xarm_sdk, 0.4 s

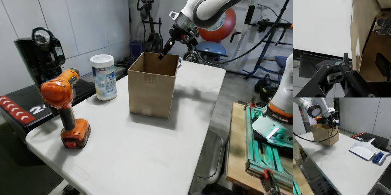R 598 45 202, 48 14 -87, -28 96 0, 50. Camera 298 749 439, 39 -73 -56, -87 -49 3
arm.set_servo_cartesian([598.5, 45.5, 201.6, 180.0, 29.8, -163.7])
arm.set_gripper_position(484)

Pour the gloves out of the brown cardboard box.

arm.set_servo_cartesian([599.2, 45.3, 198.6, 180.0, 29.8, -163.8])
arm.set_gripper_position(3)
